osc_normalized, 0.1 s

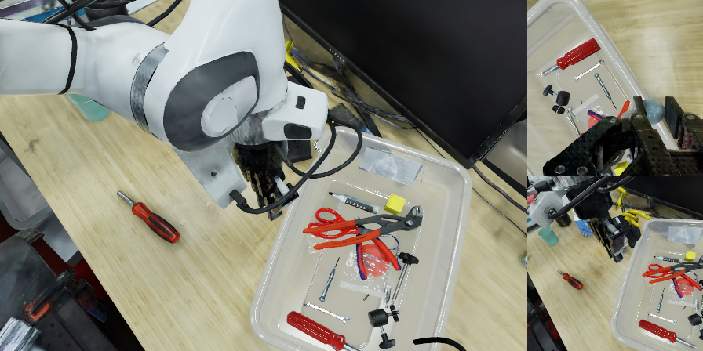R 503 -108 205, -10 -27 -96, 21 94 -28, 24. Camera 309 -282 813, 33 32 -89, 69 -72 0

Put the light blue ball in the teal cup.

[-0.006, 0.079, 0.005, 0.012, -0.015, -0.054, 1.00]
